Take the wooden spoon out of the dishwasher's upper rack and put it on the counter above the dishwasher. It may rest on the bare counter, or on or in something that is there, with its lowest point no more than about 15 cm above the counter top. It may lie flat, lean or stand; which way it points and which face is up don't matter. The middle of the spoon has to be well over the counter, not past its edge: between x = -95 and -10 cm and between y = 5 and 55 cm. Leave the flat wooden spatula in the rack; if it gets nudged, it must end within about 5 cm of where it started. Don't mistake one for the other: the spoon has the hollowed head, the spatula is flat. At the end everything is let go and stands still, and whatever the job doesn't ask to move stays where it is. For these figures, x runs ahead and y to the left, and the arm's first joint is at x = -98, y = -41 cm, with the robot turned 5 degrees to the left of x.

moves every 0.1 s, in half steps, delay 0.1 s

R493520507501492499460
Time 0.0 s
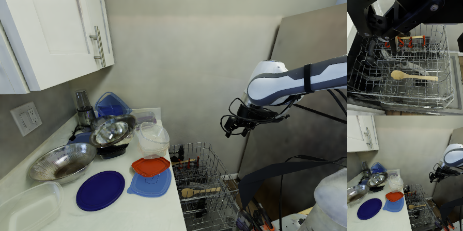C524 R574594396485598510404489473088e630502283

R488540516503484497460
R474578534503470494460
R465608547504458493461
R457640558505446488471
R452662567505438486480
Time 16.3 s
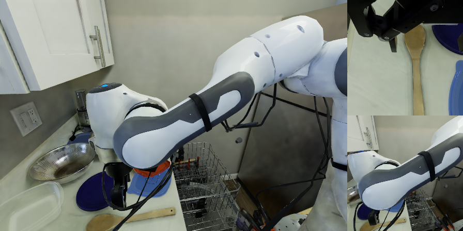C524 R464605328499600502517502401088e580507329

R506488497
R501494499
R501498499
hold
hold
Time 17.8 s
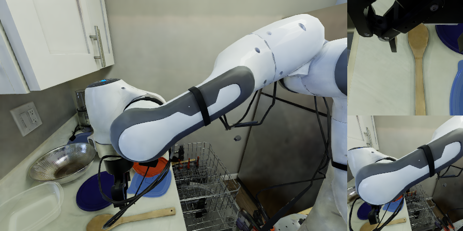C524 R464603327501600500519499402088e580507329

done
